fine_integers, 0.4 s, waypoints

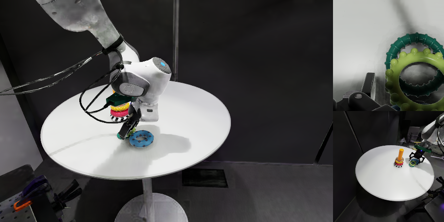R 530 98 25, -14 47 -87, 93 38 5, 88. Camera 188 -476 485, 61 62 -49, 71 -70 -1
53011,9755,2464,-14996,-22581,-4508,8776

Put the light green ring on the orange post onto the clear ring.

53005,9807,2362,-15022,-22457,-4530,4818
